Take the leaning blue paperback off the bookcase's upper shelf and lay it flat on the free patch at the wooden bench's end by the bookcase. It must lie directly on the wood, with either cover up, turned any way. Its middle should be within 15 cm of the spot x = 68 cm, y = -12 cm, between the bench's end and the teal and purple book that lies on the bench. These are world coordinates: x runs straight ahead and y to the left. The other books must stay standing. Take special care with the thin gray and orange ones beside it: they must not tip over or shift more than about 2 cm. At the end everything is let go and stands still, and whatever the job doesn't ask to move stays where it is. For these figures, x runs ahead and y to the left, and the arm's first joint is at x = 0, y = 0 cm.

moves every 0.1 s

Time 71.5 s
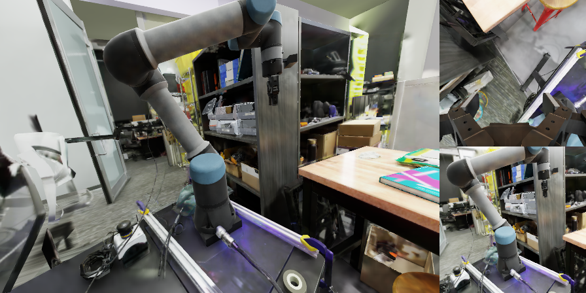C514 R554507402501600502479502402085

R496495507501499496500
R492489514501498493500
R486481526502496487500
R482476532503495484500
R477470540504493479500
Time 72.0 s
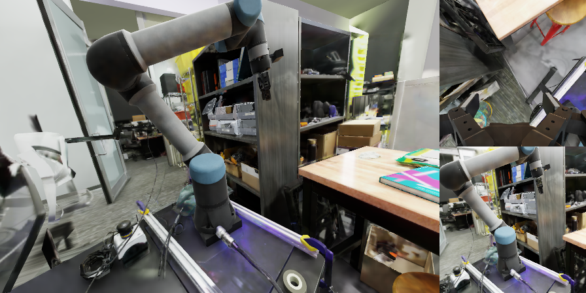C514 R551501410516599505484508402085

R475468543504493478500
R474467545504493477500
R474468544504493478500
R474468544504492477500
R474468544504492477500
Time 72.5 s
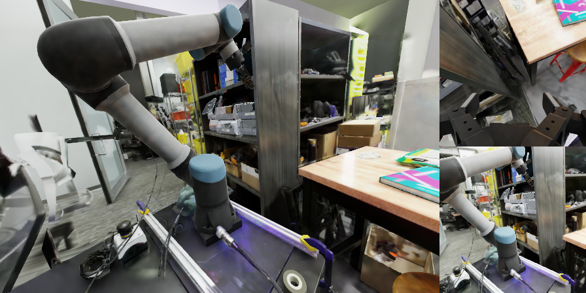C514 R540484430549586515501517402085

R474468544504493477500
R474468545504493478500
R475469545504493478500
R475468545504493478500
R474467545504493477500
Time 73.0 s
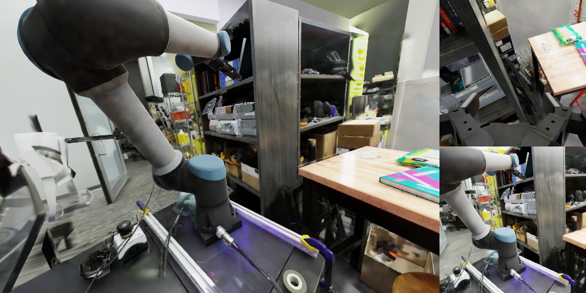C514 R527467453576558529521521404085

R474466545504493477500
R474466545503493477500
R474466545503493477500
R473466545503492477500
R473466545504492477500
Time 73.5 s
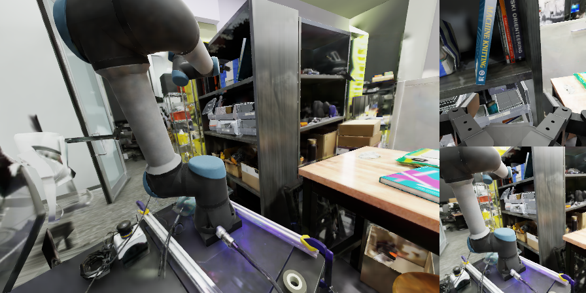C514 R516452471587528540537517409085

R476469541503493479500
R478472537503495481500
R484480527502496486500
R487486521501497489500
R494494510500498495500
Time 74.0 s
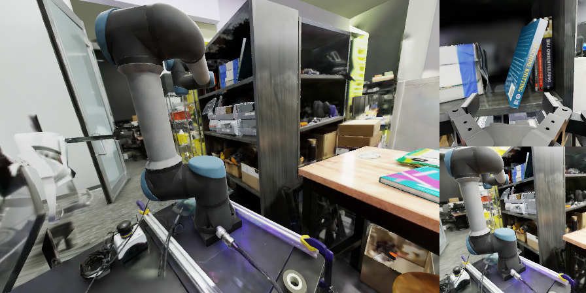C514 R507439487587501549548509413085

R497498505
hold
hold
hold
R507500500502498502500
R515499499505496503500
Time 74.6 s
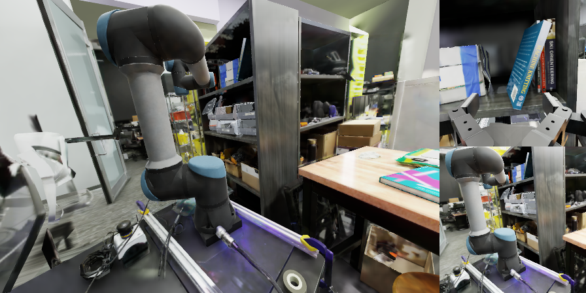C514 R508439488586500550550511414085

R528498496509493506488
R535497495511491508488
R542496493513489510479
R544495494514489510490
R544497500512490509486
